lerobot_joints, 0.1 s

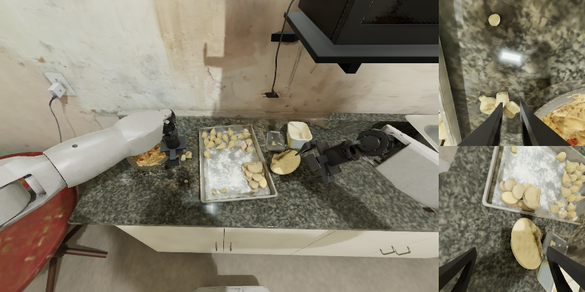R joints -15 -62 24 117 6 -11 69, 491 -231 173, 20 49 -85, 89 26 36, 89. L joints 67 48 -85 -84 -28 -41 70, 624 246 62, 0 0 -100, -17 99 0, 21. Torso joints -81. Base. Head 0 50. Camera 163 62 691, 64 0 -77, -1 -100 -1
{"right_j1.pos": -15.5, "right_j2.pos": -61.9, "right_j3.pos": 24.4, "right_j4.pos": 116.9, "right_j5.pos": 6.0, "right_j6.pos": -11.2, "right_j7.pos": 68.8, "right_grip.pos": 99, "left_j1.pos": 66.7, "left_j2.pos": 48.2, "left_j3.pos": -85.5, "left_j4.pos": -84.4, "left_j5.pos": -27.9, "left_j6.pos": -40.9, "left_j7.pos": 70.4, "left_grip.pos": 24, "t1.pos": -80.7, "forward.pos": 0.0, "left.pos": 0.0, "turn_left.pos": 0.0, "pan.pos": 0.0, "tilt.pos": 50.1}

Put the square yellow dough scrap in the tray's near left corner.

{"right_j1.pos": -15.5, "right_j2.pos": -61.9, "right_j3.pos": 24.4, "right_j4.pos": 116.9, "right_j5.pos": 6.0, "right_j6.pos": -11.2, "right_j7.pos": 68.8, "right_grip.pos": 99, "left_j1.pos": 66.8, "left_j2.pos": 48.3, "left_j3.pos": -85.5, "left_j4.pos": -84.6, "left_j5.pos": -27.8, "left_j6.pos": -40.8, "left_j7.pos": 70.4, "left_grip.pos": 18, "t1.pos": -80.7, "forward.pos": 0.0, "left.pos": 0.0, "turn_left.pos": 0.0, "pan.pos": 0.0, "tilt.pos": 50.3}
